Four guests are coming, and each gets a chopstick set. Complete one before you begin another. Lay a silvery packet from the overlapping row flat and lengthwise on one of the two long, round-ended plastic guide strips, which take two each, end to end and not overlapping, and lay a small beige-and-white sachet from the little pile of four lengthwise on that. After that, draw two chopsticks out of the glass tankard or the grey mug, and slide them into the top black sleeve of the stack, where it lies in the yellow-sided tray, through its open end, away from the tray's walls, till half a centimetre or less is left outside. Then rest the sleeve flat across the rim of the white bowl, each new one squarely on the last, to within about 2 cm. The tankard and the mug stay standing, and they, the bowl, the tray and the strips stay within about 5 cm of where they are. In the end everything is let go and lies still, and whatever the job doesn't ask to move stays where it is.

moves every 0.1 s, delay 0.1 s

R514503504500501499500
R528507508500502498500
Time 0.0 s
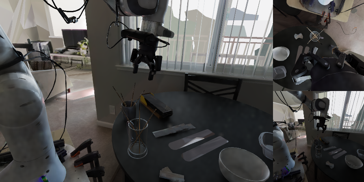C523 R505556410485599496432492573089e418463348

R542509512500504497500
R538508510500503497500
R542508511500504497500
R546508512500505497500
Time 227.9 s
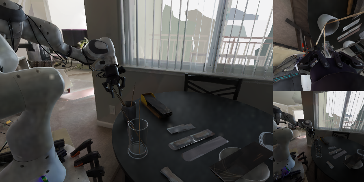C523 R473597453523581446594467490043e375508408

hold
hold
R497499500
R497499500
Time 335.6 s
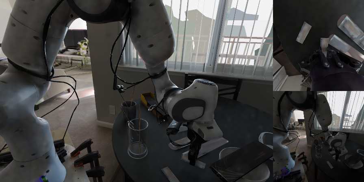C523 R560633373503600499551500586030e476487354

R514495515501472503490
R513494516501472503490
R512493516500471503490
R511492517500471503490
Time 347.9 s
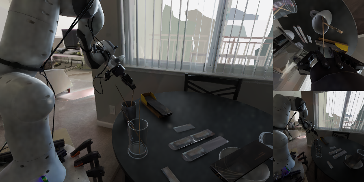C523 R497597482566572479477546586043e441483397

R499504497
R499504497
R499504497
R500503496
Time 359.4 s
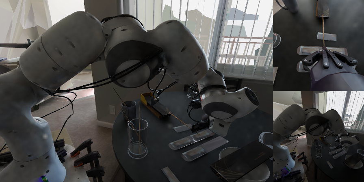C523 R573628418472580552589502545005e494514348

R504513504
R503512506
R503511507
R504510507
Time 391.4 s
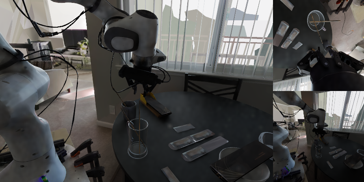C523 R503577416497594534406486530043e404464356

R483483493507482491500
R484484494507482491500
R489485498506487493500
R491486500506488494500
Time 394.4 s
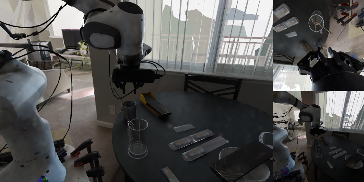C523 R492570409498590543400500495043e387469348

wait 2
R511511497500501500500
R521521495
R529528494500502499500
R530536496
R527538498500502500500
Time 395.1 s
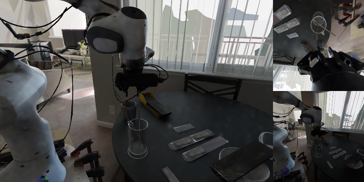C523 R496575408499590543400501496043e392467349

R522536499
R519531500500502500500
R514520500
R510516502
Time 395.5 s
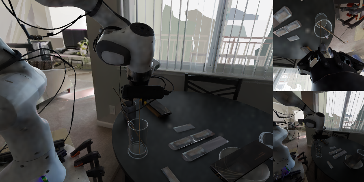C523 R501585408498590543400500497043e405464352

R507513502
R505513502
R503513502
R502513503
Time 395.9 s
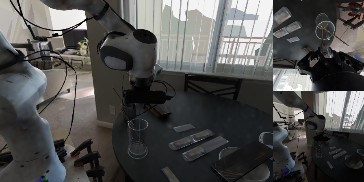C523 R503588408498590544400499498043e410463353

R502512504
R501512504
R501510504
R501507503
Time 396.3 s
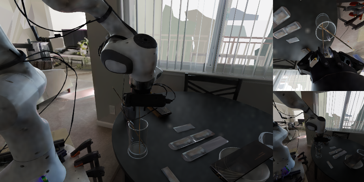C523 R503591408498590544400499498043e413463353

R501505503
R501503502
R501502502
R502501502
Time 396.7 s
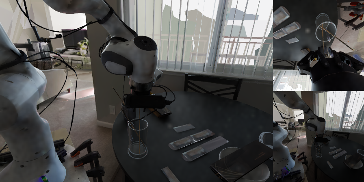C523 R503593408498590544400499498043e414463353

R501501502
R501501502
R500502501
hold
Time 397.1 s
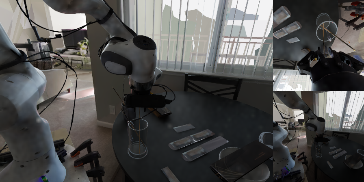C523 R503593409499590544400500498043e414463354

R499501499
R499501499
hold
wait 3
R499500499500500500460
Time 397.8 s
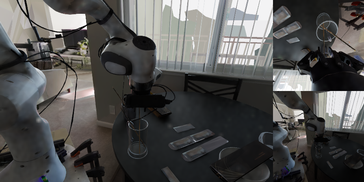C523 R503593409500590543400501498043e415463354

R499500500500500500460
R499499500500500500461
R500499500500500500471
R500499500500500500480
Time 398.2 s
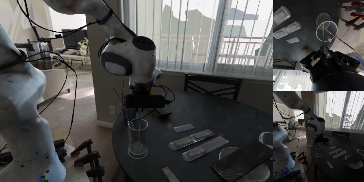C523 R503593409500590543400501498015e415463354

R500499500500500500490
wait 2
R500487505
R500475510
R500454519
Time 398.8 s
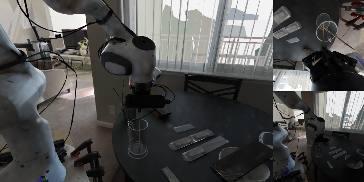C523 R503592409500590543400501498005e414463354

R498436526
R497424530
R497419530
R496420529
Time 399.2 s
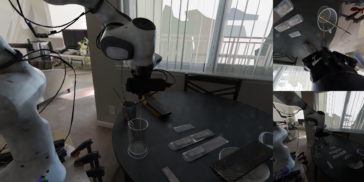C523 R504577417501589545400502497005e405464352

R496423527498501502496
R501433521498506506496
R506442516498511509496
R518455506498517513496
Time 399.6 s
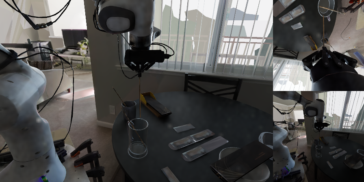C523 R503554427501589546400502499005e396465351

R528465498498520516496
R538473491498522518496
R544478489498523519496
R547481488498524520496
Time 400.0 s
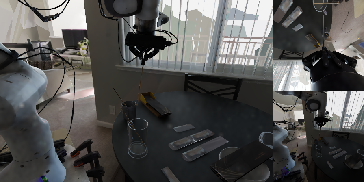C523 R509542429501588547402491518005e399465352

R548483488497524520496
R549487487497524520496
R550492486497523520496
R550502485497523520496
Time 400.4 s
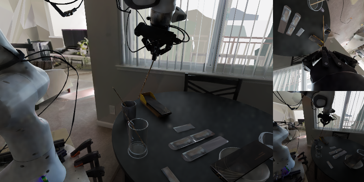C523 R521537427498588548412476540005e410463354

R550510485497523521496
R547519485497523521496
R545525485497523521496
R541530486497523520496
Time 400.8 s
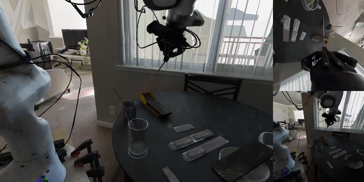C523 R533540425495587549428463558005e424463355

R539533486496524520496
R536535486496524519496
R536537487496524519496
R535539487496524518496
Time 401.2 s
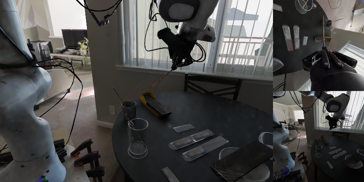C523 R542549424490586550450452573005e437465355

R534541487495524518496
R533543487495524518496
R531543488495524518496
R530544488495524518496
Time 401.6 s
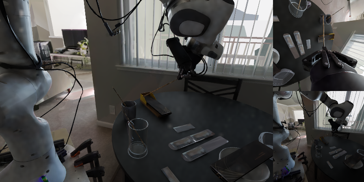C523 R549560422487585551476448582005e448469355

R529545488494524519496
R528545488494524519496
R528546489494523519496
R528547490494523518496
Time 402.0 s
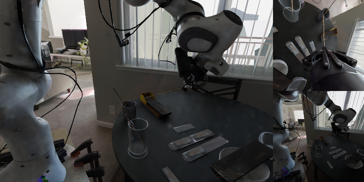C523 R555572421484584552505448585005e457473355

R527548490494523518496e540528508
R527548491493523519496e539530509
R526548493493523519496
R526547496494524519496
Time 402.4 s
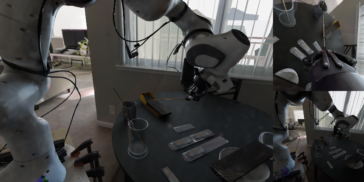C523 R561584419482584552531455584005e467480356

R526547496495524519496
R526548495495524519496
R525549495495524519496
R525549495494524519496
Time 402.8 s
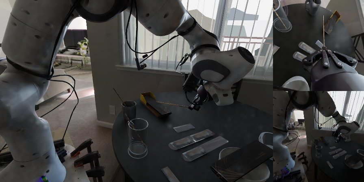C523 R566597418479583552555466576005e475487358

R524549496494524520496
R523549498494523520496
R521548498494522519496
R516537498495517515496
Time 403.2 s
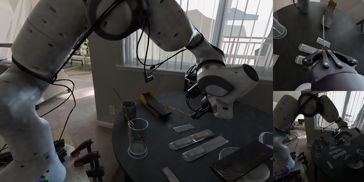C523 R571609418478582553575480563005e483497360

R512533499495514514496
R509528500496513513496
R507525501496512513496
R505524500496511512496
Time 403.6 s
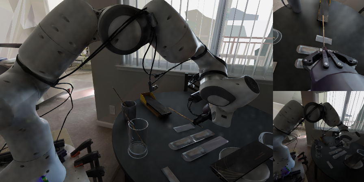C523 R574618419477581554585490552005e488504361

R503519498497508510496
R501516498498505508496
R499514499498503506496
R498513499498502506496
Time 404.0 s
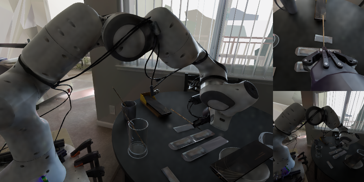C523 R575622421476580554589495546005e489508363

R497513500498502505496
R497514500498502505496
R498513499498502504496
R499512497498502504496
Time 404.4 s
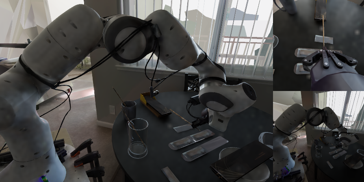C523 R574624422475580554589496546005e490509363

R501510496498502504496
R502509495498502503496
R502508495498502503496
R502508495498502503496
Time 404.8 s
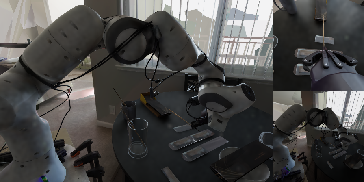C523 R574625423475580554589497546005e490510364

R501508495498502503496
R501507495498501503496
R500505497
R499502498
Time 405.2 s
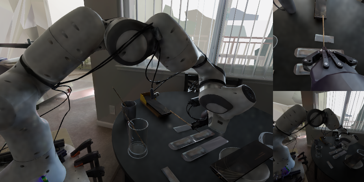C523 R574627422475580554590499545005e491511364

hold
R499498499
R499498499
R499499499
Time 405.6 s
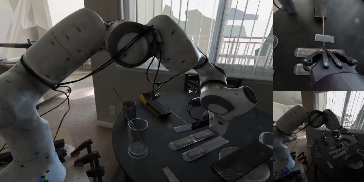C523 R574627422473580554590500544005e491512364

R498500499
R498500499
R498500499
R498500499
R498500499
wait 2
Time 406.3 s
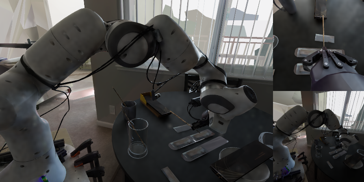C523 R574627421473580553589500545005e491512364

hold
R498504500
R498507500499501500496
R498510500
R499511500
R500511502
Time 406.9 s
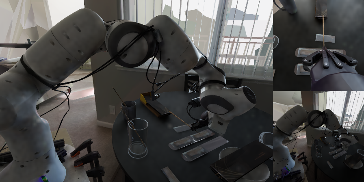C523 R573628421472580553589501545005e491512364

R501511504
R501509505
R502507506
R503506505499501497496
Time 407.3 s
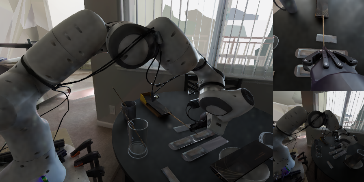C523 R572630422471580552589502546005e491513365

R504505503499501497496
R504504502499502497496
R504504500
R503504500
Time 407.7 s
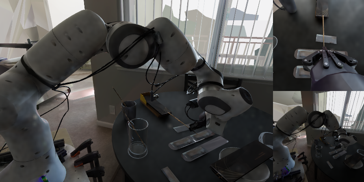C523 R572630423472581552589501546005e491513365

R503503500
R502502500
hold
hold
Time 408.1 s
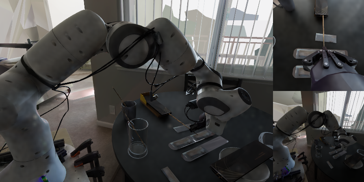C523 R573631423474582552590500544005e491513366

R500498501
R499497501
R499497501
R499497501
R499498501
R500498501
